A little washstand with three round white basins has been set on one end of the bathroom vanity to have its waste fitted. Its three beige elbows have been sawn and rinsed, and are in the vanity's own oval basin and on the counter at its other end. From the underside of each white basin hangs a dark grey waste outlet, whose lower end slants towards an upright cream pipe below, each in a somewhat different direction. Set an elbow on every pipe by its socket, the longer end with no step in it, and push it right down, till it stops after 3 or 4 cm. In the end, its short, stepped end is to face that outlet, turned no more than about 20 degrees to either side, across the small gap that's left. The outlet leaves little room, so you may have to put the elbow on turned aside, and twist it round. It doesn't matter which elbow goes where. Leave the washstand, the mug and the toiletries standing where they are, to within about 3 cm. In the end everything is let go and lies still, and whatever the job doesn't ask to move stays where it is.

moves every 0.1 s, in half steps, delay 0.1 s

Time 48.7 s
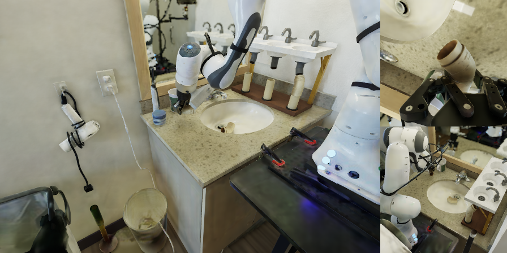C533 R493605453491588547443534425049e574467396

R603456508517462458490
R607458516517462458490
R582466515515472468490
R582468519513472469490
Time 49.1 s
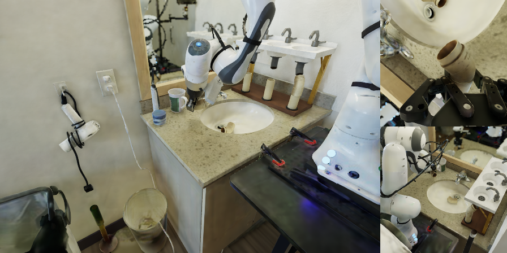C533 R507601454497585552464548420049e580461392

R586468522514472466490
R574472521512476471490
R578470525513476469490
R584468529514474466490
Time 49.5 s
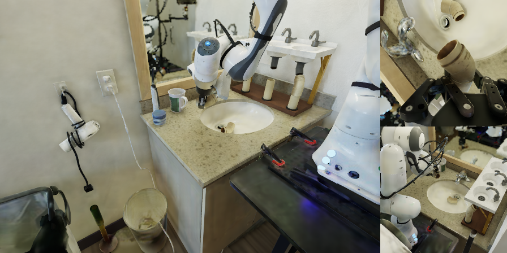C533 R518598456502583556481555419049e585457389

R573472528511476469490
R578470530512476467490
R581466533513474464490
R570470531511476469490
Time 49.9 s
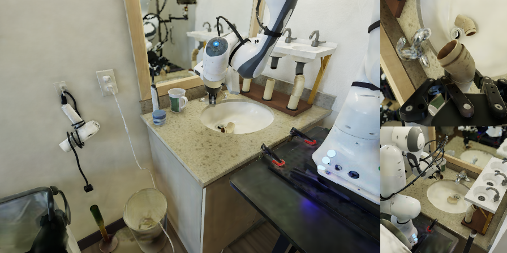C533 R529596459507579561499561421049e589454387

R575468533512476467490
R581466537513474464490
R566468533511478469490
R570466536511478465490
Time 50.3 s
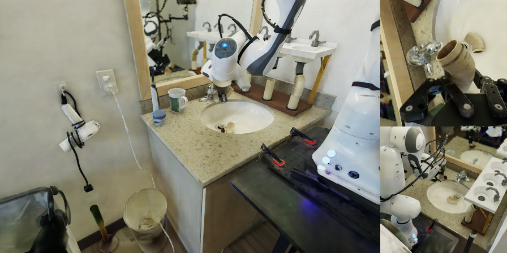C533 R540593463511575565517563424049e593452386

R574462540511474460490
R561468535510480467490
R566466537511478465490
R570464542511476460490
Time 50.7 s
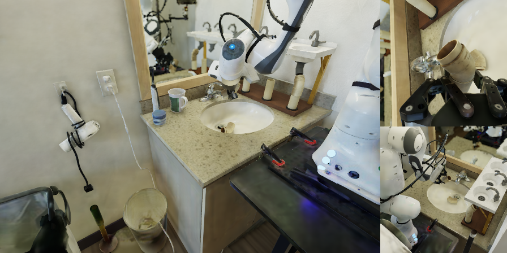C533 R549590467516571569534562429049e596450384

R577460548513472453490
R581456552511472450490
R578454551511472450490
R574454551510472448490
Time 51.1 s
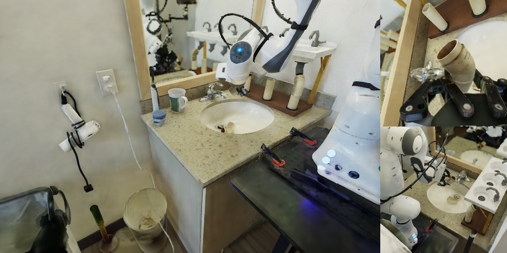C533 R560586473521563575557554438049e599449384

R569454549510474448490
R564456549510474446490
R559458547510474446490
R552460545510476448490
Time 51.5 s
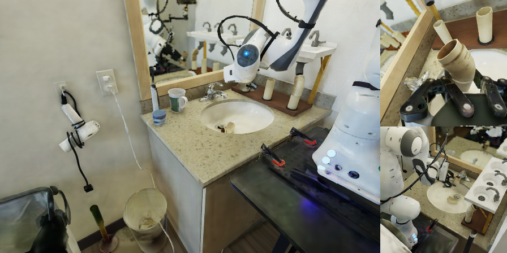C533 R570581478525554580576540449049e602448383

R537468536509482459490
R531470532508484462490
R527472532508484464490
R526474530507486465490
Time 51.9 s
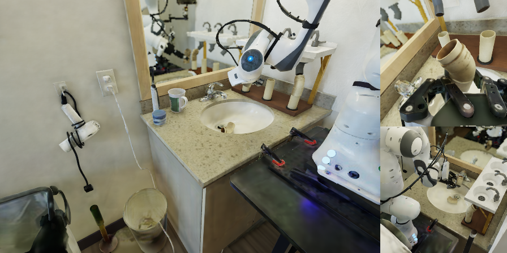C533 R575578482527547584586526457049e602448383

R523478529507486465490
R521480528507488466490
R519482529507488466490
R515486526507490471490
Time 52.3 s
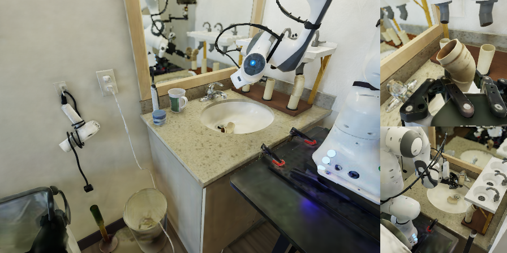C533 R578576484528541587592514463049e602448383

R515490526507490471490
R514492527508490468490
R510496524507492475490
R505498522506496482490
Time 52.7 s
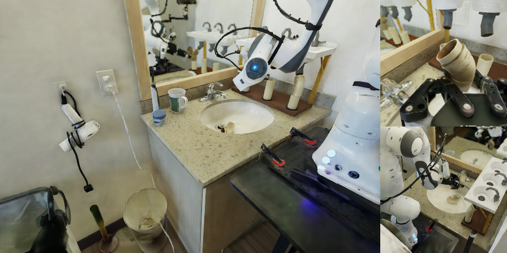C533 R581575485528535589595504468049e602449384

R502498519504498490490
R499496518503498492490
R499494518503498492490
R499494518503498492490
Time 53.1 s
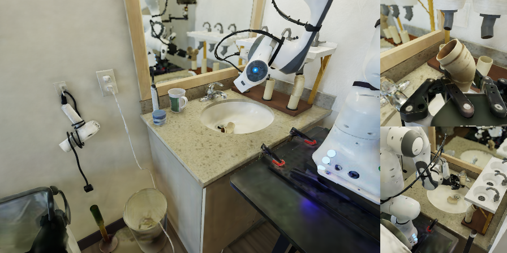C533 R581575486528534590595502469049e601449385

R498496516504500494490
R497500514
R496502510
R496504506
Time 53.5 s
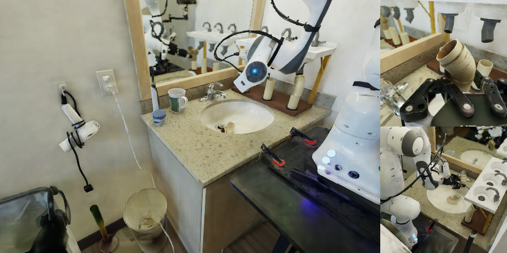C533 R581574487529532590595500469049e600449385

R496502502
hold
hold
hold
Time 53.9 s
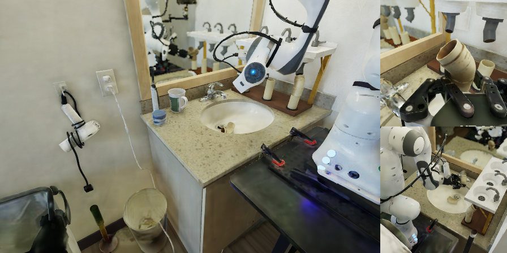C533 R580575488529532590595500469049e600450386

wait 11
R523498499
R546496500504500498490
R573496504507500497490
R591496505509500496490
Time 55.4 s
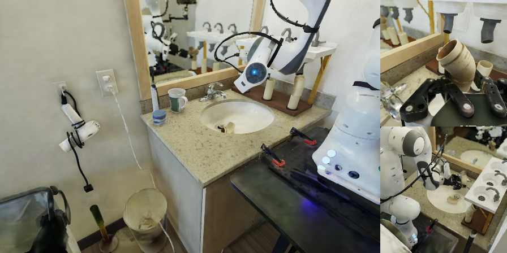C533 R585575489530530590595499469049e601450386

R575498503508498499490
R574500505508498499490
R577498506508498499490
R564498508507498497490
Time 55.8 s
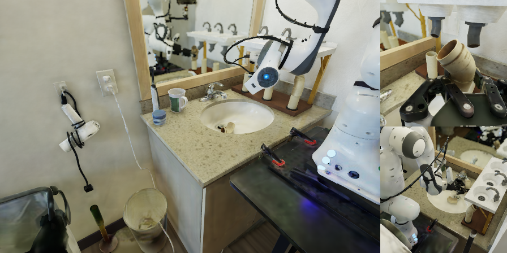C533 R597574490531526592595498468049e603450388

R568502512506498498490
R568504517506498499490
R555510527
R542518532
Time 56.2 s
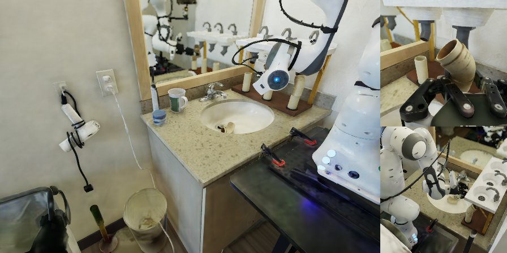C533 R607574492531522592595498468049e605450389

R522528532
R510536535
R504540531
R505540526
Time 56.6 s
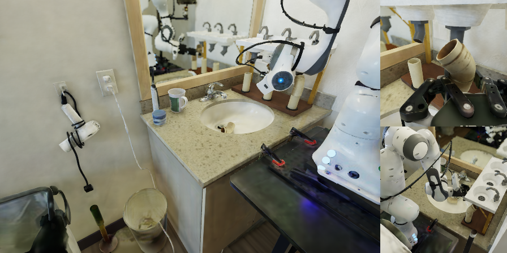C533 R610576495531522592595499468049e605451392

R506536524
R506532524
R507526527
R509522531
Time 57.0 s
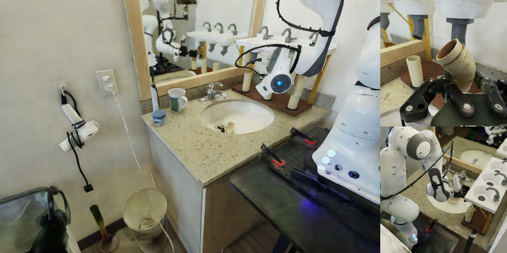C533 R610578497531522592595499468049e602453395

R511518530
R511518530
R510520528492498501490
R508522525483498505490
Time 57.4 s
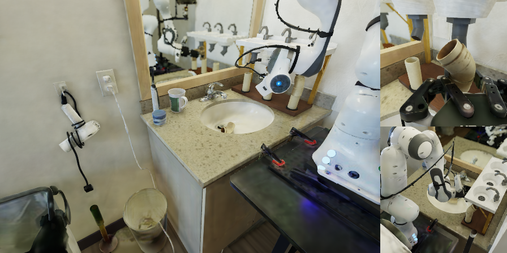C533 R611578499531521593595499468049e602454397

R507526521475498508490
R505526517471498508490
R504524509469498509490
R502522506469498509490
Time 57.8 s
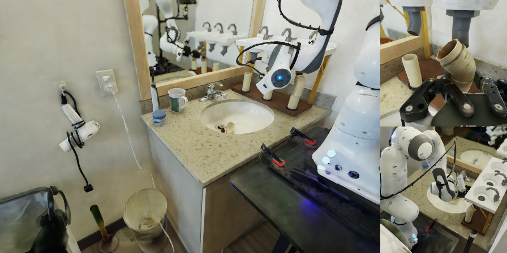C533 R612582502531532590595500468049e604453397

R502524504476496506490
R501526502484496503490
R500530500489496500490
R500534500491496499490
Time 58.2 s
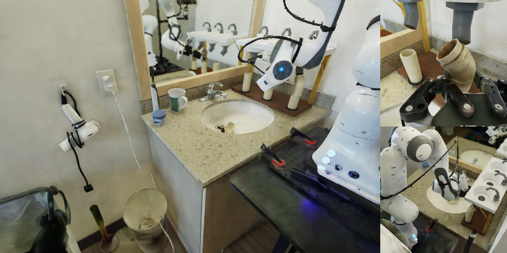C533 R612583502530538587595500468049e606453396

R500536500491496499490
R500542500491498499490
R500544500491498499490
R500546500492498501490
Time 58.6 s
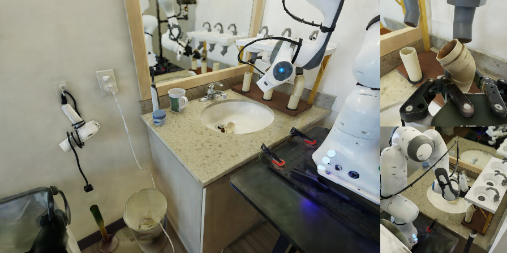C533 R612585502529539587595499468049e605453397

R500542500494498501490
R500536500494498502490
R500532500
R500528500
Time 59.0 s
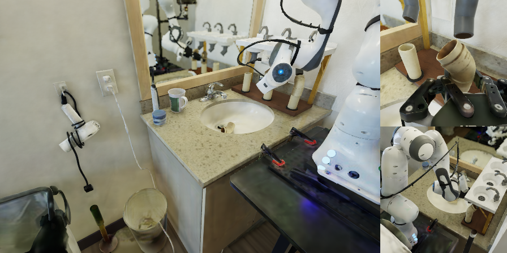C533 R612587502529540587595499469049e604454399

R500524500
R500524500
R500522500
R502518499
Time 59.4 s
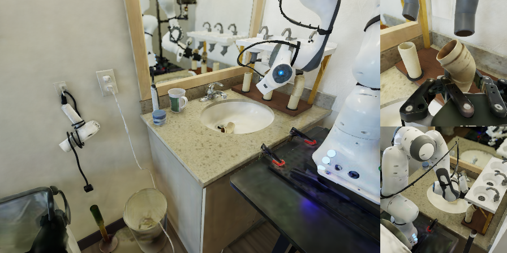C533 R612588502529540587595499469049e604455400

R502518499
R502520499494508501490
R504520498492516501490
R504522498492528501490
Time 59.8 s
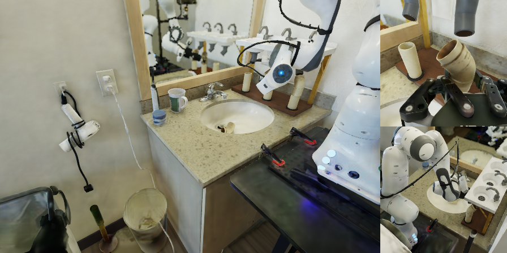C533 R612588502530540587595500467049e603455400

R506524498492538501490
R506524498491542499490
R506526498493544499490
R505526496493544499490
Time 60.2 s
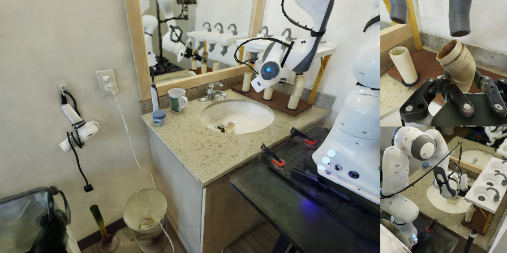C533 R613588502545542579587501450049e601456401

R505526496495546498490
R505526496494546496490
R505524496494546496490
R505524496494546496490
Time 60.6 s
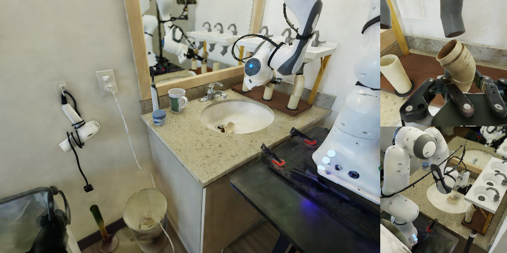C533 R613588501561542567573501432049e597458403

R505524496495546498490
R505524496495546498490
R505524496495546498490
R504524494495546498490
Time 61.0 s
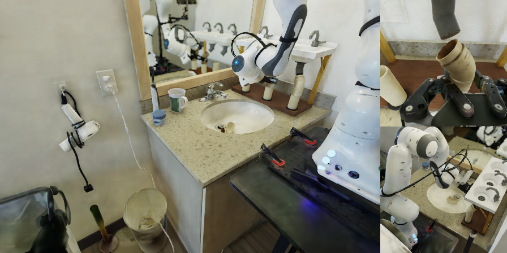C533 R614588501574542552556502417049e593462406

R504524494493546499490
R504524494493546499490
R504524494493548499490
R504524494493548499490
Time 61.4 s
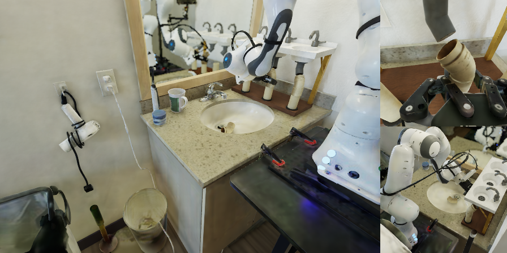C533 R614588500584542534537502407049e590466410

R502524495493548499490
R502524495494548501490
R502524495492548501490
R502524495493548503490
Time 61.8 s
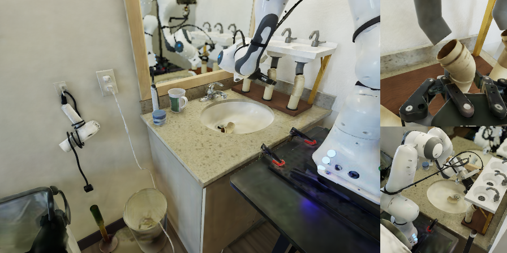C533 R614588499589542518518502402049e587471414

R502526495493548503490
R502522495493544503490
R502522495492540501490
R501522497492528501490
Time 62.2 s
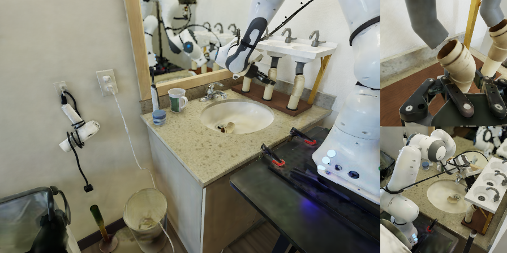C533 R614588499591542497495502400049e585477419

R501522497493518503490
R501522497493510503490
R502520499493508505490
R502520499493506505490
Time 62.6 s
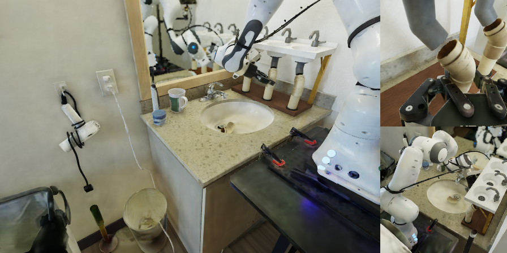C533 R614588498591541492490502400049e585480421

R502520499493506505490
R502520499493506505490
R502520499493506505490
R502520499493504505514
R502520499493504505513
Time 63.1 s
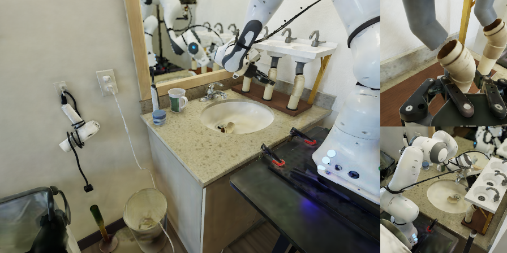C533 R614588498591541491490502401049e585481421

R502520499493504505513
R500518500495504504507
R491510499496502506500
R487498499
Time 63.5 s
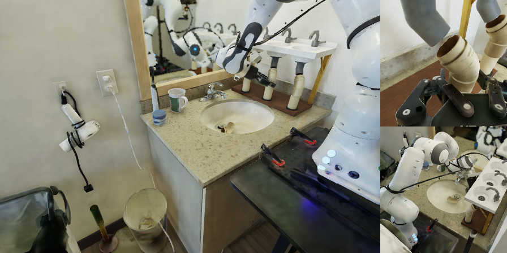C533 R616591498590542489488500401062e585482422

R487492499
R490490498
R498492496
R501492493
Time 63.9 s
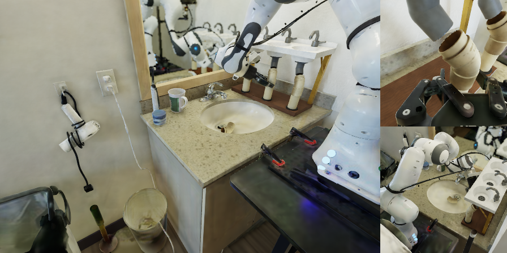C533 R614591499589543489488499401062e585483423

R501492493
R490480496499492498526
R478470499499484498526
R457450501501468497523
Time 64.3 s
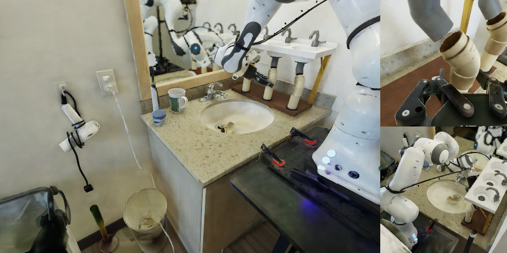C533 R613590499589544490489498401074e585481421

R441434505501456497514
R434444502504446498505
R434460493505442502500
R441490484507442506500
